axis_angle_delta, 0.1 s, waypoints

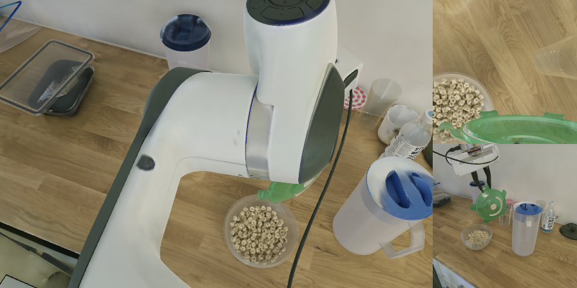R 477 -9 306, 22 -18 -96, 82 -50 28, 33. Camera 144 13 806, 51 19 -84, 35 -94 0

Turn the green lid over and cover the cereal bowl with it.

position: -3.1 -5.4 0.5; rotation: -0.21 0.46 0.86 21.6; gripper: 0.0
